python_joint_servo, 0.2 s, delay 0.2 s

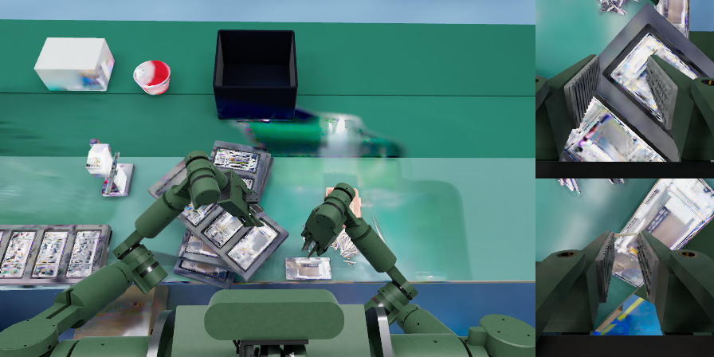R joints 133 -105 51 80 31 -118 -70, 356 -139 73, -11 16 -98, -81 -58 0, 19. L joints -130 -106 138 -94 -37 107 20, 418 22 205, 0 -41 -91, -100 -1 0, 40. Camera -25 16 1219, 49 -2 -87, -1 -100 2
right.servo_j([2.319, -1.840, 0.886, 1.401, 0.545, -2.066, -1.230])
right.gripper.move(0.019)
left.servo_j([-2.277, -1.844, 2.409, -1.633, -0.649, 1.869, 0.354])
left.gripper.move(0.040)

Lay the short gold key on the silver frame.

right.servo_j([2.276, -1.811, 0.864, 1.436, 0.542, -2.044, -1.211])
right.gripper.move(0.007)
left.gripper.move(0.039)
